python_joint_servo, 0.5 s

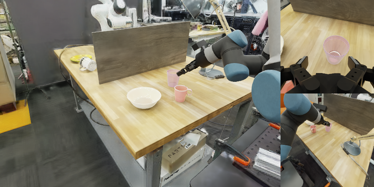R joints -218 -56 138 -206 -53 -41, 559 -79 107, 73 19 -65, 25 -97 0, 85. Camera 26 574 441, 71 -51 -49, -59 -81 -2
arm.servo_j([-3.807, -0.984, 2.408, -3.603, -0.928, -0.715])
arm.gripper.move(0.085)

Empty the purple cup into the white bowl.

arm.servo_j([-3.797, -0.960, 2.367, -3.653, -0.973, -0.612])
